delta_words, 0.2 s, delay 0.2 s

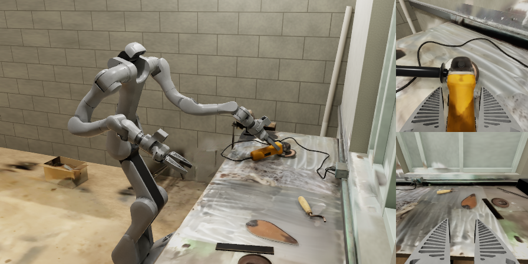R -53 699 1433, 84 46 -27, -31 1 -95, 57. L 477 834 2031, 66 70 27, 38 0 -93, 84. Camera 911, 0 34 94, 100 0 0

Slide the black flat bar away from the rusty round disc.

R right 15 down 21 near 41 tipaway 1 ccw 1 tipleft 2 open 1 L left 24 up 30 near 12 tipaway 0 open 2
